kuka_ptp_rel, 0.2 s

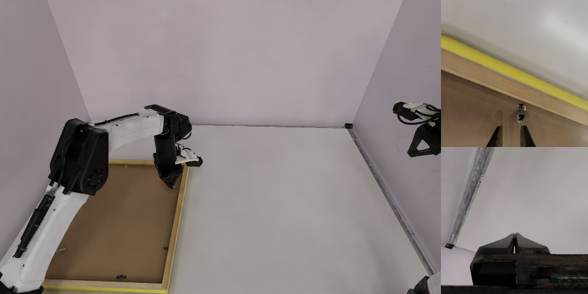R joints -21 95 100 -83 -15 -48, 327 -470 257, 28 17 -95, -50 87 1, 0. L joints -30 144 126 -74 0 35, 413 165 34, -4 2 -100, -90 -44 3, 18. Camera -168 3 688, 76 0 -65, 1 -100 1

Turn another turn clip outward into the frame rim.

L: PTP_REL {A1 -0.17, A2 -0.05, A3 -0.10, A4 0.04, A5 -0.05, A6 -0.21}
L: GRIP(17.7)
